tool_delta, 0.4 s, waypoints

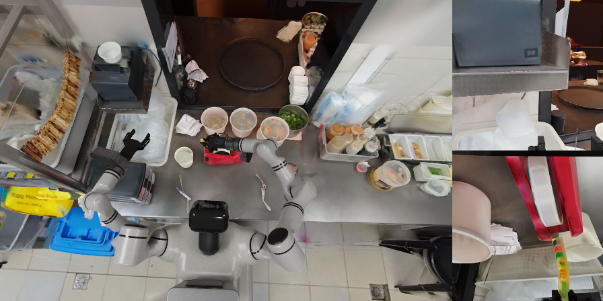R -85 1004 485, -80 52 31, -35 3 -94, 11. L -349 921 476, 29 23 93, 96 -2 -29, 62. Camera 1185, 2 92 40, 100 -2 0

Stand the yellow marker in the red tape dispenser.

R526501513500501500489
